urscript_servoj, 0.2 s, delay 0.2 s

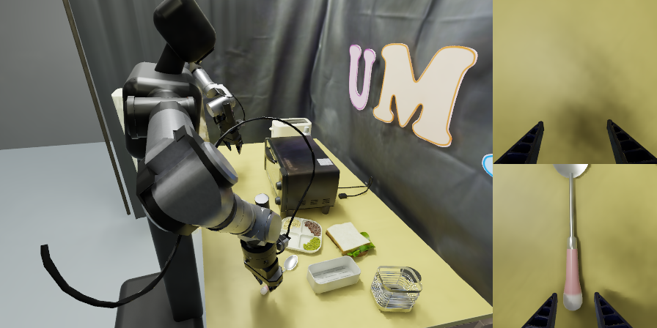R joints -6 -92 50 -120 -51 33 -71, 200 -377 30, 21 12 -97, 51 -86 0, 35. L joints -53 91 -77 -133 47 64 -18, 288 345 117, 28 20 -94, 57 -82 0, 60. Camera 14 -826 728, 24 83 -50, 96 -28 -1
servoj([-0.0978, -1.6028, 0.8661, -2.0942, -0.8867, 0.5825, -1.2431]) # right
rq_move(168) # right
servoj([-0.9233, 1.5862, -1.3500, -2.3158, 0.8234, 1.1188, -0.3227]) # left
rq_move(108) # left

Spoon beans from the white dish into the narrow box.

servoj([0.4071, -1.5950, 0.5740, -2.0339, -0.3834, 0.1152, -0.9524]) # right
rq_move(167) # right
rq_move(107) # left
